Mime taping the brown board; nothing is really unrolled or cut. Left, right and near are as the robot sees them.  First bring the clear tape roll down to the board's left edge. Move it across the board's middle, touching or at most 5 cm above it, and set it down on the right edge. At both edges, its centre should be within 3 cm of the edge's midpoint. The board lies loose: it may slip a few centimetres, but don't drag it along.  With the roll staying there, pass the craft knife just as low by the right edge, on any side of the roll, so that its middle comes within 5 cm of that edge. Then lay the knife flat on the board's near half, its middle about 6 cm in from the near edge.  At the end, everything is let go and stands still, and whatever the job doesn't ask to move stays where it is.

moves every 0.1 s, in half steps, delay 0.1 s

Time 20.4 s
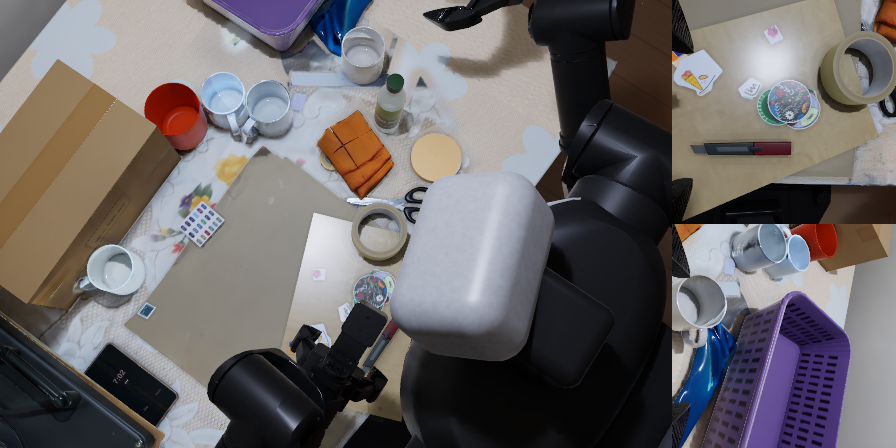C580 R532772397420559513518502598093e597763312 L504792254518594528584500446092e457723177

hold
hold
hold
hold
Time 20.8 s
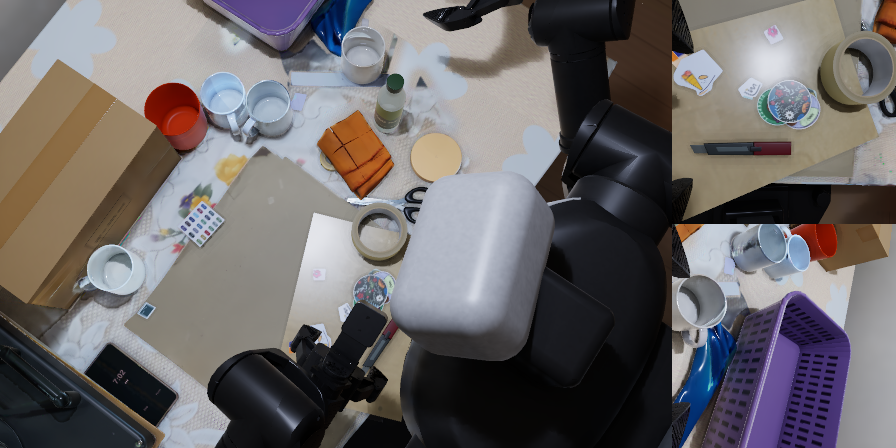C580 R532772397420559513518502598093e597763312 L504792254518594528584500446092e457723177

hold
hold
hold
hold
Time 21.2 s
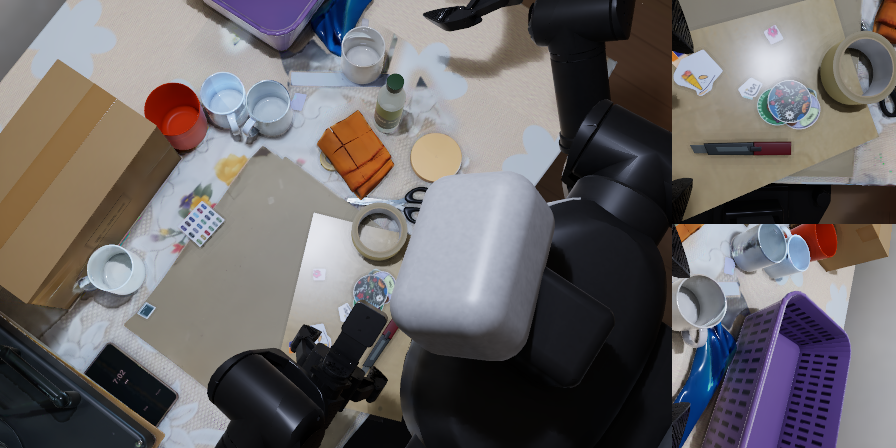C580 R532772397420559513518502598093e597763312 L504792254518594528584500446092e457723177

done
